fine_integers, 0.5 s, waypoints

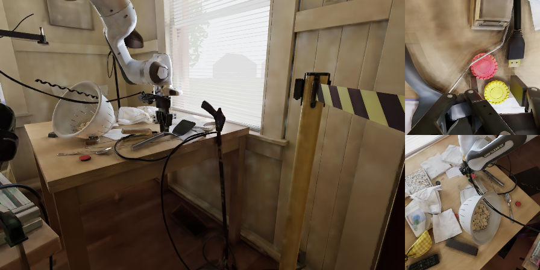R 678 26 12, -3 0 -100, 34 94 -1, 47. Camera -25 -707 283, 78 56 -28, 58 -81 0
67832,2575,1244,-5438,-30682,41,4656

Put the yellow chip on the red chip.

68413,2641,1005,-5242,-30983,2,4632
